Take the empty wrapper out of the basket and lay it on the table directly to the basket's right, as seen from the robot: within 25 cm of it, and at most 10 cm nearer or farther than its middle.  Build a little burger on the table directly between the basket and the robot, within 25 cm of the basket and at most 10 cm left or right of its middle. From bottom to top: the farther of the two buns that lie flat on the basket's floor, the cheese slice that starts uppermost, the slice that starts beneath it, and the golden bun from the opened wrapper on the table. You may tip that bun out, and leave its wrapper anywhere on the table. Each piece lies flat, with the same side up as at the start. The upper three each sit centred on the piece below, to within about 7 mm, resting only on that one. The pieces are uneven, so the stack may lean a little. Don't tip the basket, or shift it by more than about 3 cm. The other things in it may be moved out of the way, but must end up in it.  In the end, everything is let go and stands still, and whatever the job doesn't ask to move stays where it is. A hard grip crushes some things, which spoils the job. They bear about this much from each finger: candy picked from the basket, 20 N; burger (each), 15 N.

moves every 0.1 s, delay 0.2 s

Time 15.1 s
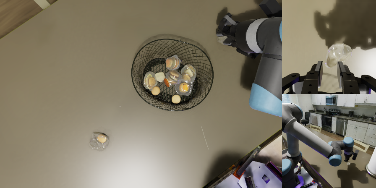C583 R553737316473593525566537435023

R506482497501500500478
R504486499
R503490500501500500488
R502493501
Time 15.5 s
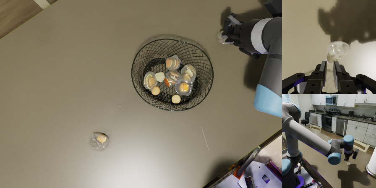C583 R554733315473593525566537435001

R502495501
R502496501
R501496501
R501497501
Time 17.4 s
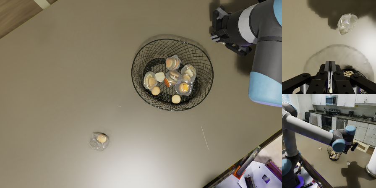C583 R540717310474596509557523421002

R450436451479513493499
R459445455482510493499
R470458464487508494499
R481472475492505496499
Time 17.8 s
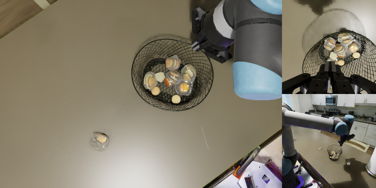C583 R527701299478597493547504412002

R489484485495503497499
R494492491498501498499
R497496495
R498498497
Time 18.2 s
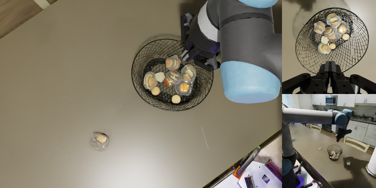C583 R522695293480597487544497410002

R499499499
hold
hold
hold
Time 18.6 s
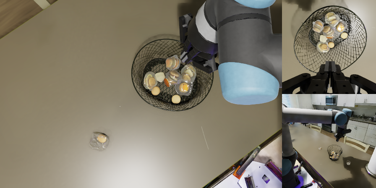C583 R522694293481597487544496410002

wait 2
R498508501
R494529502
R488558501
R481589497
R476615489499501501499
R473628478
R479603478
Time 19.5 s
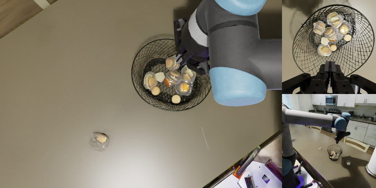C583 R519709293481597487544497410002

R480598471
R483586468
R486571470
R490551477
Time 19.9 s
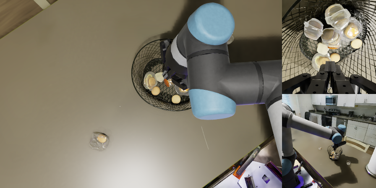C583 R514734288481597487543497410002

R494532484
R496518490
R498510494
R499506496
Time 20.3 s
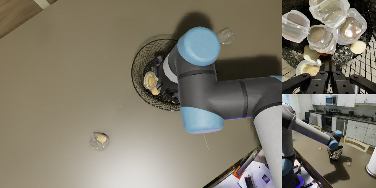C583 R511745283481597487543497410002

R499505497
R500504498
R500503499
hold
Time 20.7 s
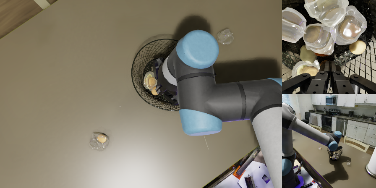C583 R511746283480597487543497410002

hold
hold
hold
R497499504500503500499
